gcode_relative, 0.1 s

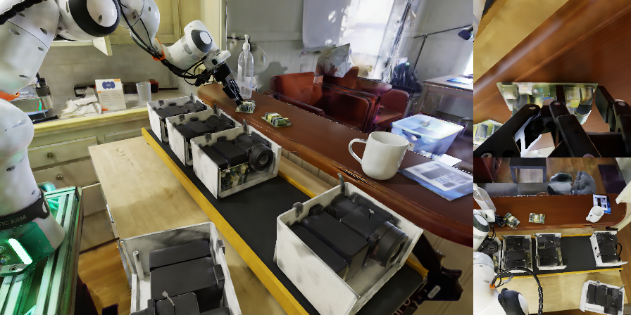R 703 385 178, 49 -30 -82, 52 85 0, 38. Camera 313 -607 496, 32 81 -49, 94 -35 3

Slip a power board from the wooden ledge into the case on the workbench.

G91 G1 X0.0 Y0.0 Z0.0 A0.0 B0.0 C0.0 S38.4
